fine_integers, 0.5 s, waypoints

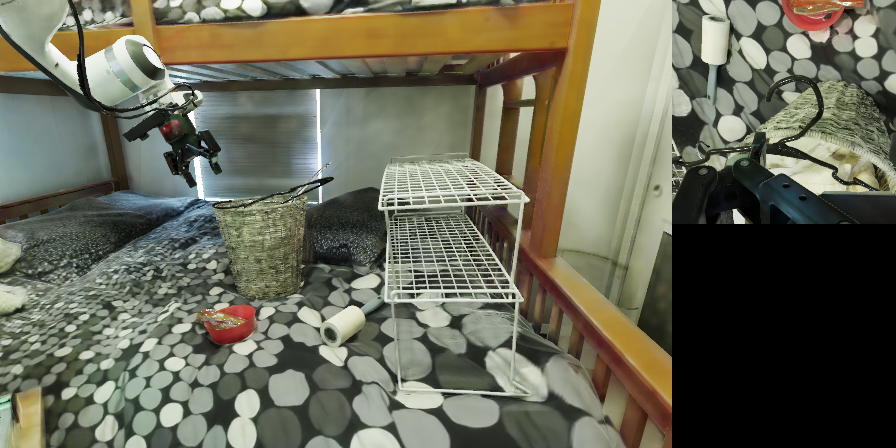R 420 -497 346, -30 -30 -91, 78 47 -41, 88. Camera -481 -221 507, 76 -57 -30, -60 -80 -1
42027,-49698,34588,-14218,-25905,6247,8840

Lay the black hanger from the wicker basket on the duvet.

41937,-51361,35461,-14367,-25781,6668,8840
